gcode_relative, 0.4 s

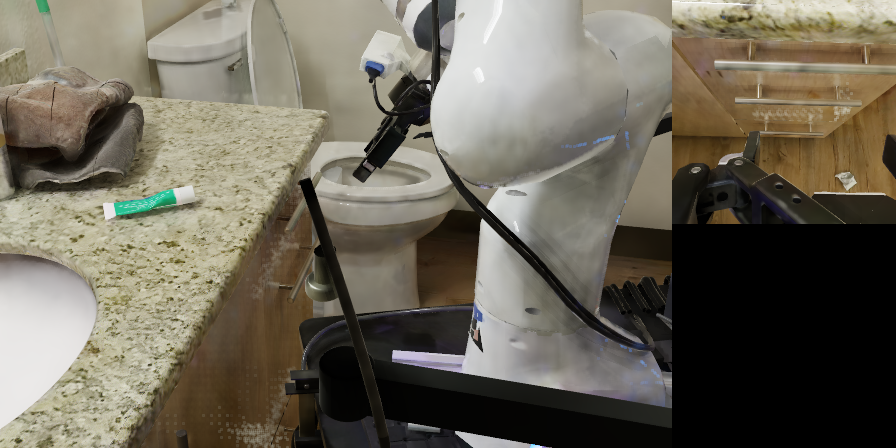R 530 49 -17, 22 53 -82, 93 -38 0, 87. Camera -593 290 499, 87 -15 -47, -18 -98 0

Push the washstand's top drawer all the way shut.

M2
